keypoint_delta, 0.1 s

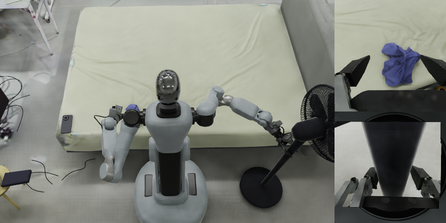R 792 1972 986, 61 39 -69, -75 -1 -67, 59. L -355 1990 1350, 21 60 77, 96 1 -27, 98. Camera 2203, -2 83 56, 100 2 0

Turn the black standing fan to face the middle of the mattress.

R496500502488497498557495544
